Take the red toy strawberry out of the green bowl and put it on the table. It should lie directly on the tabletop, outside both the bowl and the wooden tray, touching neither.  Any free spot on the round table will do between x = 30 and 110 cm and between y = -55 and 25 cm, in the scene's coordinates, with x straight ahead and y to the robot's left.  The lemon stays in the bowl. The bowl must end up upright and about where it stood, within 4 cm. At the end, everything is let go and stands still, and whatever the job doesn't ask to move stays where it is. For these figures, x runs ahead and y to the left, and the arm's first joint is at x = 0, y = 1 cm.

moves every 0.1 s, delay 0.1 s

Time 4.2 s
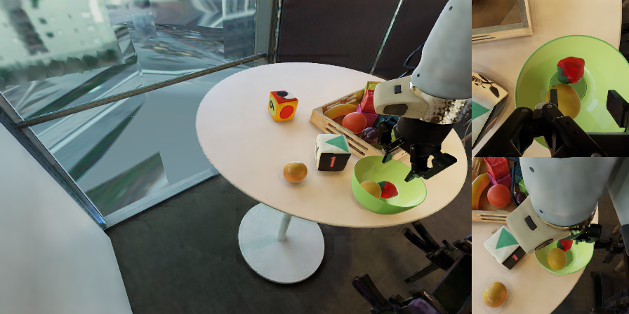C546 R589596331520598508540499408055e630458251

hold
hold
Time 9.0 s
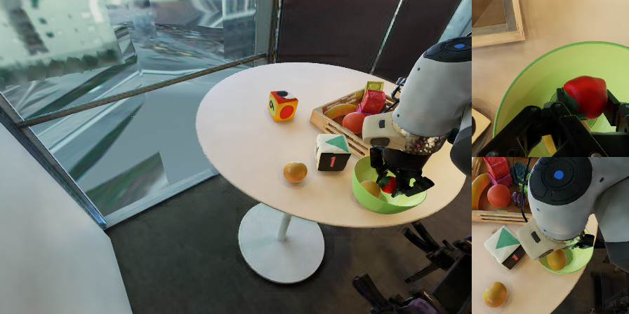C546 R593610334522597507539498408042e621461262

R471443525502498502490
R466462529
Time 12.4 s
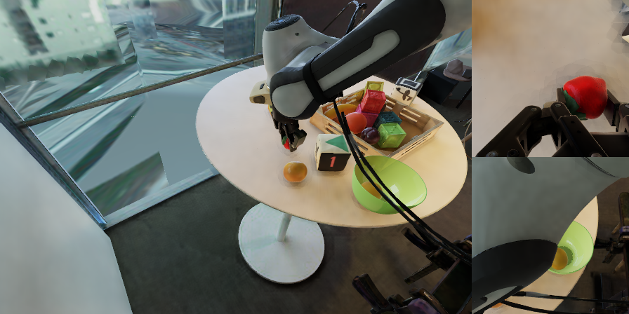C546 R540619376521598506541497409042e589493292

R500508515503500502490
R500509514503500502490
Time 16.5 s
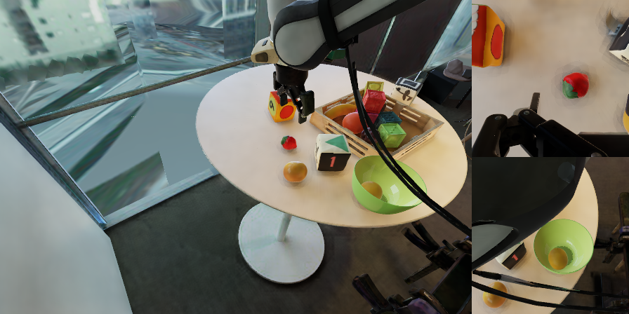C546 R540593381520597509541500409088e594484287

R502498495
R502501496
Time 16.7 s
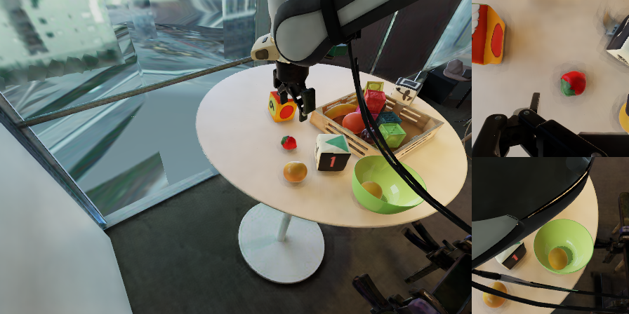C546 R540593381520597509542500409088e595483287

R501503498
R500503500
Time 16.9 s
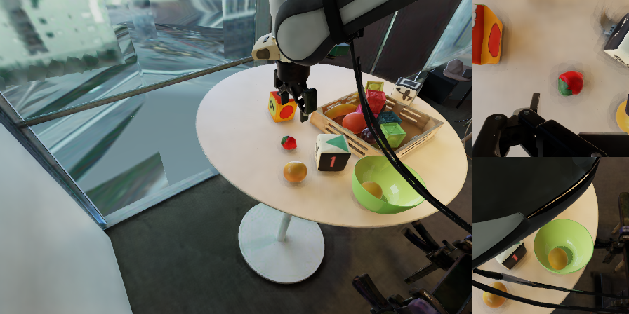C546 R540593380520598508541499409088e595483287

R499502501
R499501502
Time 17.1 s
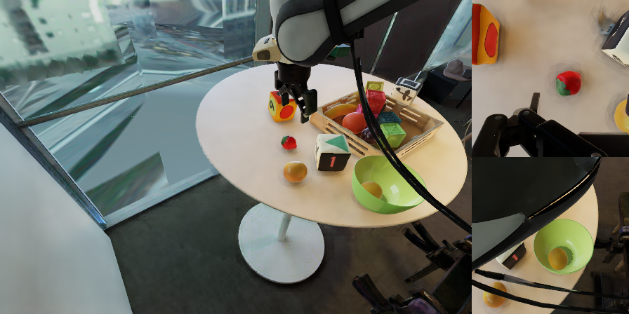C546 R541593379520598508541499409088e595483287

R498500503
R498500503
R498500503
R498500502
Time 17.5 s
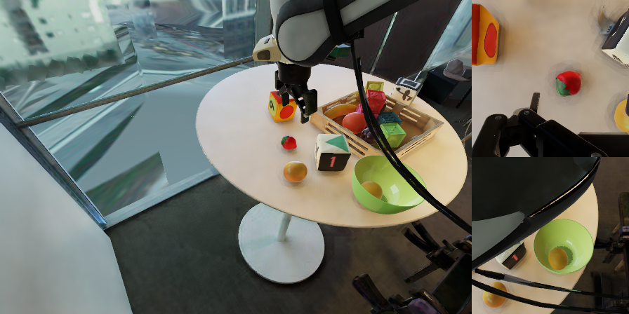C546 R541593380520598508541499409088e595483287

R499500502
hold
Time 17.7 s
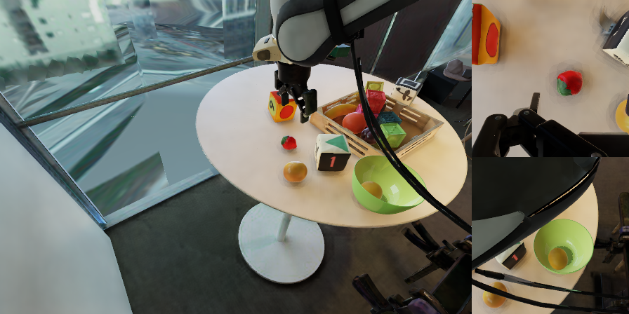C546 R540593380520598508541500409088e595483287

hold
hold
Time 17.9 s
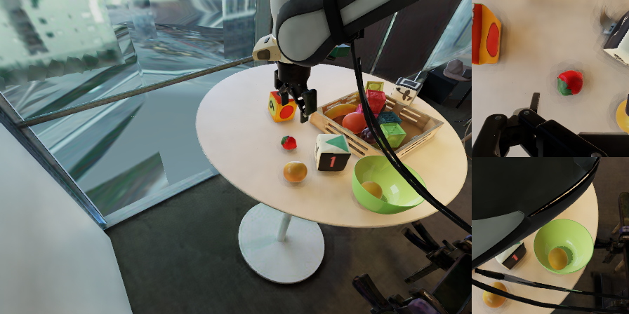C546 R540593380520598509541500409088e595483287

hold
hold
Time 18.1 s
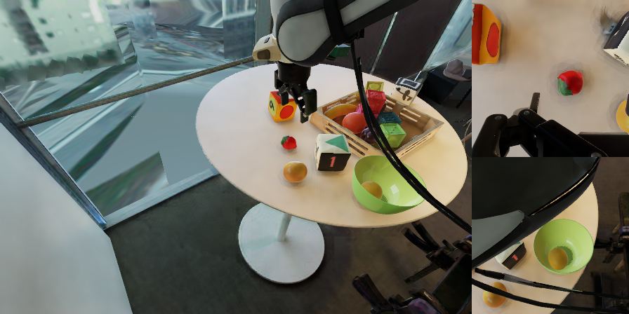C546 R540593380520598509541500409088e595483287

hold
hold
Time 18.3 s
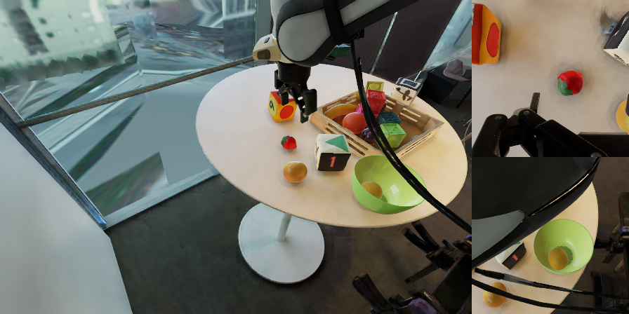C546 R540593380520598509541500409088e595483287

hold
hold
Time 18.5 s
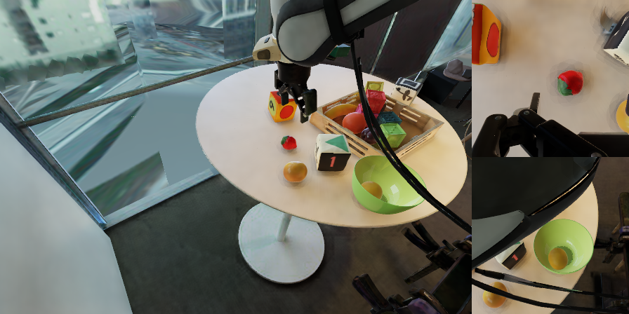C546 R540593380520598509541500409088e595483287

hold
hold
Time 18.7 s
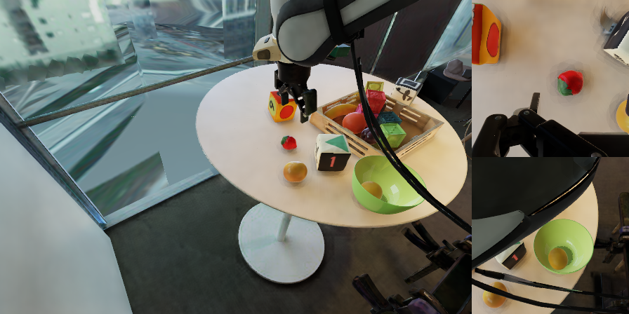C546 R540593380520598509541500409088e595483287

hold
hold
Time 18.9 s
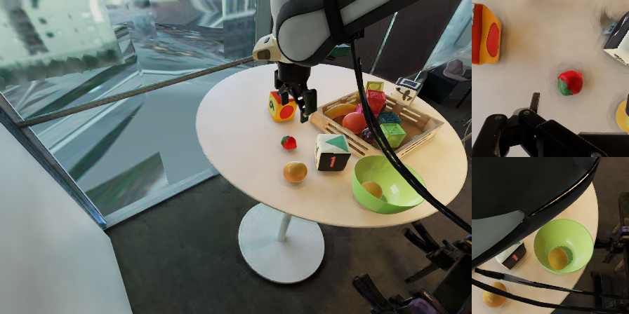C546 R540593380520598509541500409088e595483287

done
